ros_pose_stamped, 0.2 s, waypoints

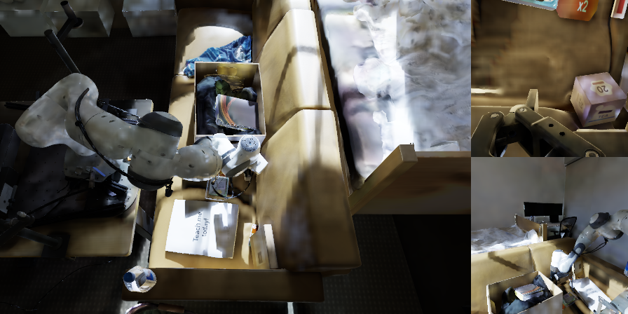R 565 71 -236, -2 18 -98, -8 98 18, 88. Camera 508 -536 1063, 1 46 -89, 100 -2 0
pose: {position: {x: 0.5648, y: 0.0715, z: -0.2362}, orientation: {x: 0.043, y: -0.995, z: -0.089, w: 0.005}}
gripper: {position: 0.0878}

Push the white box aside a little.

pose: {position: {x: 0.5635, y: 0.0951, z: -0.2353}, orientation: {x: 0.045, y: -0.995, z: -0.087, w: 0.005}}
gripper: {position: 0.0877}
